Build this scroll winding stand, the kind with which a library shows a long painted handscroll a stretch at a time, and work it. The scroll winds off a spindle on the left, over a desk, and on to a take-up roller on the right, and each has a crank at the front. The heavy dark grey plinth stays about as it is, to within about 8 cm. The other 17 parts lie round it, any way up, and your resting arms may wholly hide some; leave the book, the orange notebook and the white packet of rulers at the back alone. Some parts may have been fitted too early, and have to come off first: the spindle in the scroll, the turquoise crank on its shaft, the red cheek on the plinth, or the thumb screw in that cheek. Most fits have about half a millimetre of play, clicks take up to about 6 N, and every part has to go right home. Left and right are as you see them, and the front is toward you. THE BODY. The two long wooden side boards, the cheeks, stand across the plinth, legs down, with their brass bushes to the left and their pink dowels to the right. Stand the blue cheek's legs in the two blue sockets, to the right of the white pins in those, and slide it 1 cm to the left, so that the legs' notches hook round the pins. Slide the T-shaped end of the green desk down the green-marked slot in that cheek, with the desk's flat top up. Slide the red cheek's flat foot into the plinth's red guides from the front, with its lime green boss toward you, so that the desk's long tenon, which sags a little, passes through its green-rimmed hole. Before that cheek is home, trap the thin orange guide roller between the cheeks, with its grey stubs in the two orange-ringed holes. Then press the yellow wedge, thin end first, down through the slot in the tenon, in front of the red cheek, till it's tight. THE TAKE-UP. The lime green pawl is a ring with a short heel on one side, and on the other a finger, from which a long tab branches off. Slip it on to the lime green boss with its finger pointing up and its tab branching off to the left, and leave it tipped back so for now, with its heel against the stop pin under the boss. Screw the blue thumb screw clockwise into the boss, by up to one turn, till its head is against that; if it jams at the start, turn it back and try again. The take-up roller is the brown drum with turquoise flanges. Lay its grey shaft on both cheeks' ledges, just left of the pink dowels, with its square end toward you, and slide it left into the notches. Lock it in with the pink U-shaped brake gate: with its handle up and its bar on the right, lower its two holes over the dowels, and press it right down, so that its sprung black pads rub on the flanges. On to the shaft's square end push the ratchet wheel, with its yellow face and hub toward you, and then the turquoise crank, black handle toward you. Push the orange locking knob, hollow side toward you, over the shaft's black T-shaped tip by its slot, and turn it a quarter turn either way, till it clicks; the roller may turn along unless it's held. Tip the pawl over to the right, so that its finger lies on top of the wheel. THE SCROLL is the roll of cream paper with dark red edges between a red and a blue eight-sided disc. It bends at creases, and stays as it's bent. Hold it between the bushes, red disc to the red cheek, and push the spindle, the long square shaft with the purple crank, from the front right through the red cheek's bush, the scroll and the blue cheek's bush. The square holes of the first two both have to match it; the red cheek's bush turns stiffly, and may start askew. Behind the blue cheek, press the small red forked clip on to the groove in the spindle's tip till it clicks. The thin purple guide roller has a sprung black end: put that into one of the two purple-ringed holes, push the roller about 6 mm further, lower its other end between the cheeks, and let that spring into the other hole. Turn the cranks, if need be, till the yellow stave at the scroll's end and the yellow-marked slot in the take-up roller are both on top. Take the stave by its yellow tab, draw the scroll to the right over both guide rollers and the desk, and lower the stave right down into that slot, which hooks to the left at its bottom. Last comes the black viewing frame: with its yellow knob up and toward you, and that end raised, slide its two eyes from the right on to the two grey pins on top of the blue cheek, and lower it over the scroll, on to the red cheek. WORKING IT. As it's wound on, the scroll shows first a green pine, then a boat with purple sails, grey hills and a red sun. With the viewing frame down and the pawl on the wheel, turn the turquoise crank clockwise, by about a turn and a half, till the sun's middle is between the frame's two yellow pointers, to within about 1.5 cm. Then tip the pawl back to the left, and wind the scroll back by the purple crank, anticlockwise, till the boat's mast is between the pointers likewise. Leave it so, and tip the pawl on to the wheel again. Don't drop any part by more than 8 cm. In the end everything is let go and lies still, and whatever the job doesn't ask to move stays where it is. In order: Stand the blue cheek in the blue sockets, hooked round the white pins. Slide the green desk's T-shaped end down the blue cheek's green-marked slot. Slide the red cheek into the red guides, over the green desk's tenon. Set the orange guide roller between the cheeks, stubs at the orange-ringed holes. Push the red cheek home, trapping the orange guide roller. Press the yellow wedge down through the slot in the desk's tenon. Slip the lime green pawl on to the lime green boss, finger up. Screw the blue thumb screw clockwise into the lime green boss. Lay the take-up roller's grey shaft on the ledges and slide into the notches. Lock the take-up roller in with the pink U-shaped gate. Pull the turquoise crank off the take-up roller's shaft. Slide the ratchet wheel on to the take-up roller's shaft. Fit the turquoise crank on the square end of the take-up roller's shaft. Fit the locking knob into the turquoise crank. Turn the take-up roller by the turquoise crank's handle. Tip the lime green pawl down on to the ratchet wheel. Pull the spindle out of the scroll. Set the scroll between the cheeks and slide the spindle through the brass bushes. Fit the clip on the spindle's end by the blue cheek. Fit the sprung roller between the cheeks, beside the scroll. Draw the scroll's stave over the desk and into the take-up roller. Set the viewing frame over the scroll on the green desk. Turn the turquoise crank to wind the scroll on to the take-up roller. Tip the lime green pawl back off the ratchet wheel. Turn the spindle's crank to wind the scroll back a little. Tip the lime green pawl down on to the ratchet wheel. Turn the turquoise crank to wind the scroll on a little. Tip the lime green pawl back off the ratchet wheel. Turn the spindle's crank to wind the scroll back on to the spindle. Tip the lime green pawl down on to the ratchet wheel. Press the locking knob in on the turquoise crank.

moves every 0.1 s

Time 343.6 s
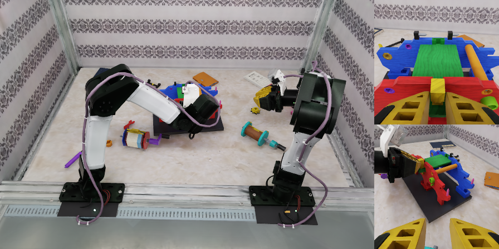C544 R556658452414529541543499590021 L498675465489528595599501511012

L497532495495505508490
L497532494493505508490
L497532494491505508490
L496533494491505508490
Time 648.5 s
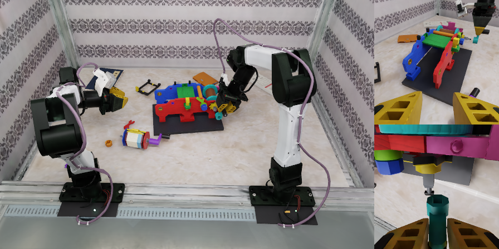C544 R529680457460591488590541511016 L444659452583529548550501413026

R500502499
R500502500
R500502500
R500502500
R500502500
R500502500
R500502500
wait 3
R496498499503501502490
R493495497506501504490
R493494498506501504490
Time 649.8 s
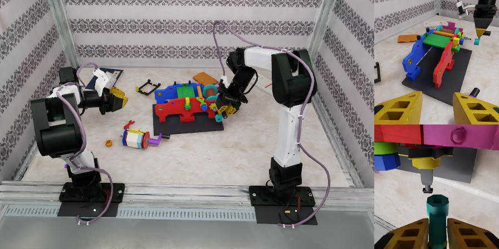C544 R529681455460591487590542512016 L444659452583529548550501413026

R494490502507502504490
R495490507507502503490
R496493506505502502490
R497495505504502502490
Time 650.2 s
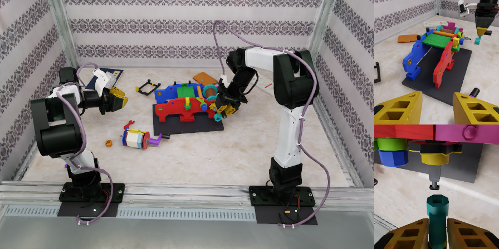C544 R528680455458590489589543513016 L444659452583529548550501413026

R497495505504502502490
R498495504503502502490
R498495503503501501490
R499497502
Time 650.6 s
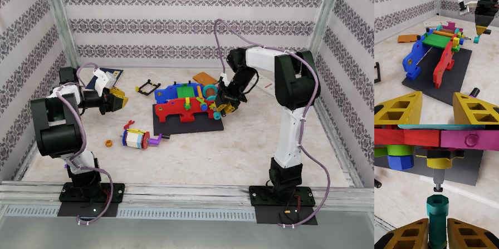C544 R528679456457590493589544513016 L444659452583529548550501413026

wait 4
R500501502
R500501505499500499490
R500501509
R500501510
R500501509
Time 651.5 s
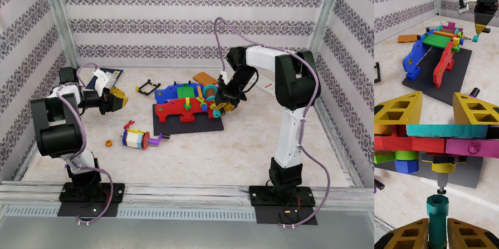C544 R527678457456590495589544514016 L444659452583529548550501413026

R501504506497500499490
R501505504496500499490
R501505504497500499490
R502505503497500499490
